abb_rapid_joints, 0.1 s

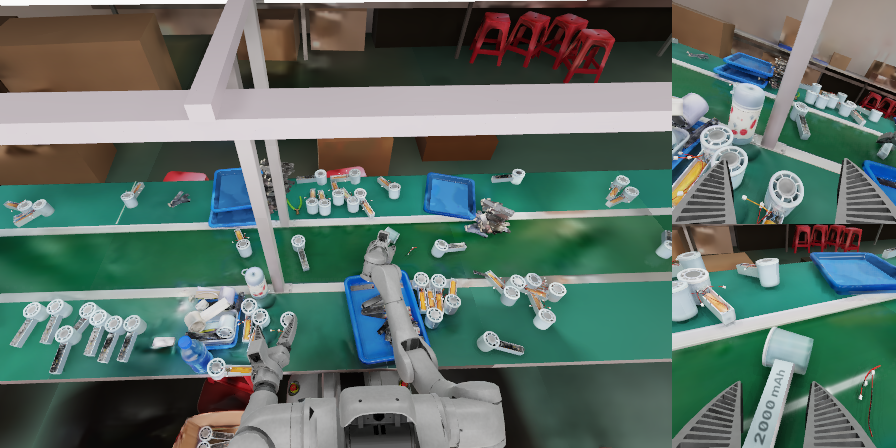R joints -44 11 -10 -82 27 -51 -53, 738 -155 37, 72 -27 -64, -34 -94 1, 71. L joints 142 -16 -9 -167 -18 30 -10, 352 254 148, 93 0 -37, 13 -94 32, 119. Camera -121 78 1242, 63 -2 -78, -2 -100 1
T_ROB_R: MoveAbsJ [-44.0,10.8,-10.2,-82.5,27.5,-50.8,-52.6], vmax, fine, tool0;
T_ROB_R: g_MoveTo 70.8;
T_ROB_L: MoveAbsJ [141.7,-16.3,-8.7,-166.5,-17.7,30.0,-10.4], vmax, fine, tool0;
T_ROB_L: g_MoveTo 118.9;

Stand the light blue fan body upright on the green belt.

T_ROB_R: MoveAbsJ [-44.0,11.4,-9.8,-81.3,26.2,-49.7,-51.3], vmax, fine, tool0;
T_ROB_R: g_MoveTo 72.5;
T_ROB_L: g_MoveTo 118.8;
